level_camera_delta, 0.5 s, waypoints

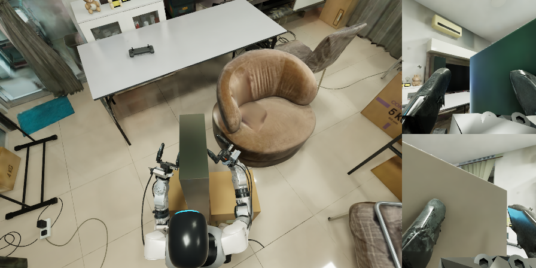R 32 781 468, -66 -62 43, 58 -5 81, 72. L -147 779 440, 27 -57 78, 95 1 -32, 73. Camera 1887, -2 83 55, 100 3 0

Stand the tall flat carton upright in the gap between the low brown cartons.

R475539484497493489504 L532524487498516508503
